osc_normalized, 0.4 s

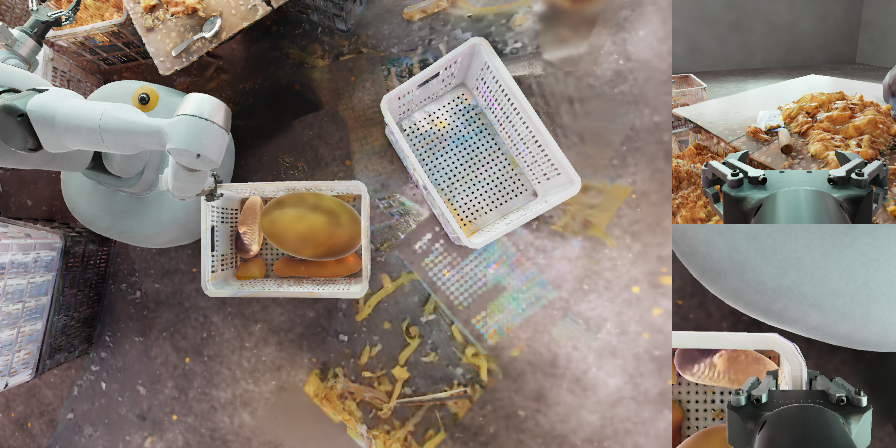R -34 -336 242, 2 10 -99, 96 27 4, 31. L 416 201 438, 95 -15 -28, -15 -99 0, 102. Camera -41 -905 1438, -1 14 -99, 26 -96 -14

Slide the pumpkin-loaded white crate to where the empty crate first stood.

[-0.167, -0.064, 0.031, -0.031, 0.090, -0.012, 0.41, 0.000, 0.000, 0.000, 0.000, 0.000, 0.000, -1.00]
